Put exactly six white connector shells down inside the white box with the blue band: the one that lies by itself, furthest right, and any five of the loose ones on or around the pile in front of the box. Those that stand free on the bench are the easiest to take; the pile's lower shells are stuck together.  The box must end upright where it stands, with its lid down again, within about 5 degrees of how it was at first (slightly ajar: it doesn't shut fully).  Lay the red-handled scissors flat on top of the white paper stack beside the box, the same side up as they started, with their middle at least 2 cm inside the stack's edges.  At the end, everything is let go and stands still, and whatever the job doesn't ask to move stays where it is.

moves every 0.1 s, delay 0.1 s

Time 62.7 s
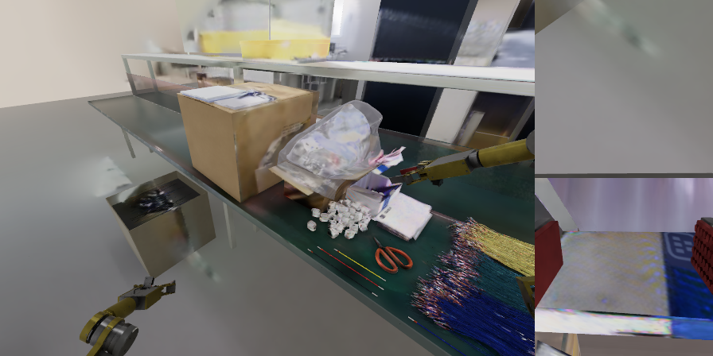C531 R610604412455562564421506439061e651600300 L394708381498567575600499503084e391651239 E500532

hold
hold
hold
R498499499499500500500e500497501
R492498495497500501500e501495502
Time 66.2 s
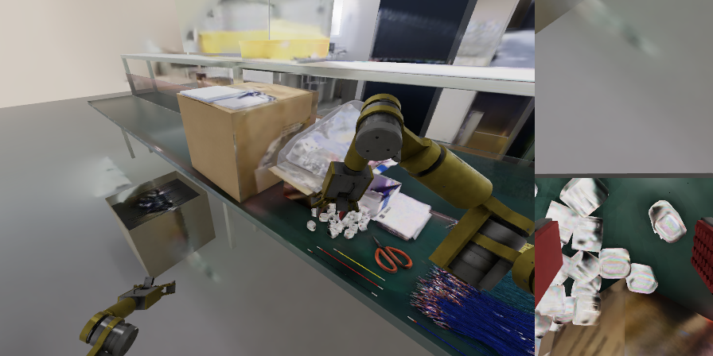C531 R543615375497594533401494510061e603576324 L394708380498567575600499504084e391651238 E500532

R466487492506508495500e453487497
R480491494504504497500e473492497
R491496497e489497498
R498499500
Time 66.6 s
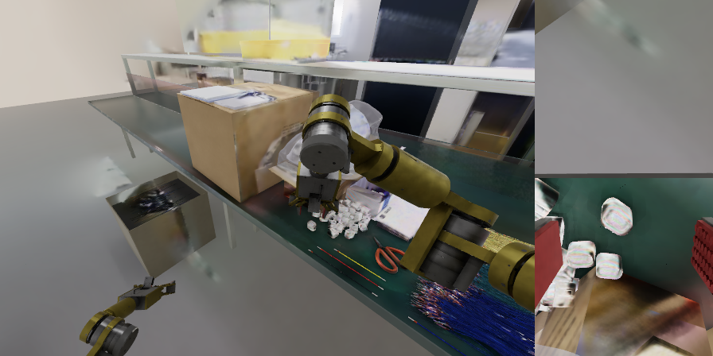C531 R531611372507591540402499521061e586571323 L394708381498567575600499503084e391651238 E500532

hold
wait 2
R501505502501499500494
R503510505501499501494
R504513506501499501488
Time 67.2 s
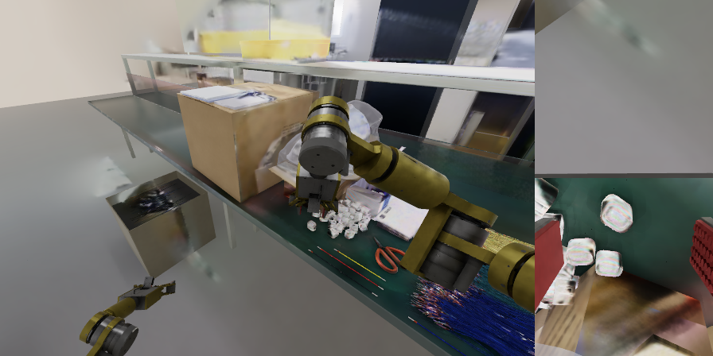C531 R532611373507591541402499521057e586572323 L394708381498567575600499503084e391651238 E500532

R504513507501498500492
R504512507501498500495
R504512506502499501500e505518499
R504512506501498501500e504520498
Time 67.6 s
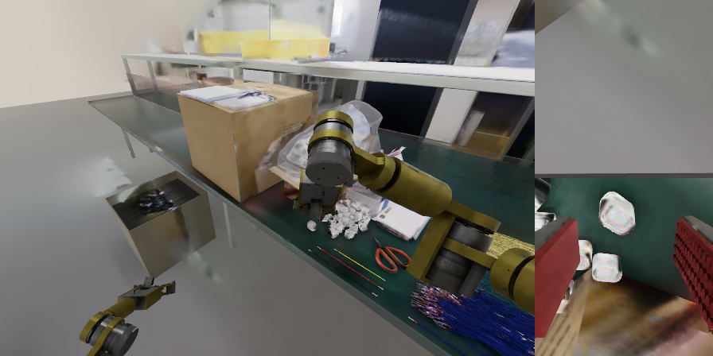C531 R533616376505590543402497518046e590577324 L394708381498567575600499503084e391651238 E500532

R503513505501498501500
R503513506
R504513506501498501500
R504512506
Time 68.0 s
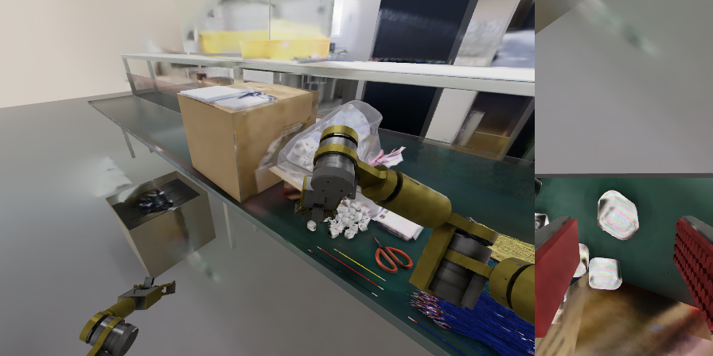C531 R534622379503589545401495515046e592584323 L394708381498567575600499503084e391651238 E500532

R505512506501499500500e502519496
R504512506502498501500e501522495
R502514505
R503513506
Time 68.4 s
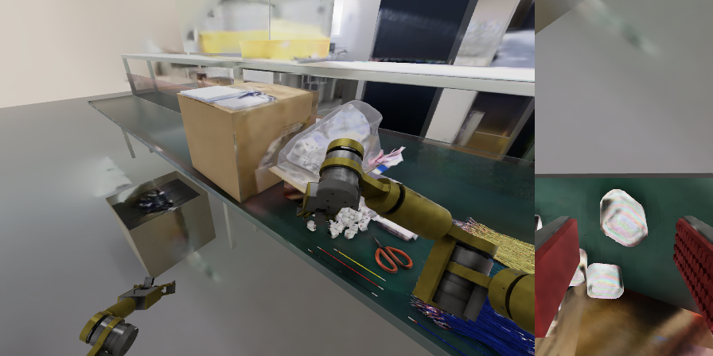C531 R536627381501588547401494512046e595590321 L394708381498567575600499503084e391651238 E500532

R502512506500499500500
R501512506e498515495
R501513506e495516494
R499512504
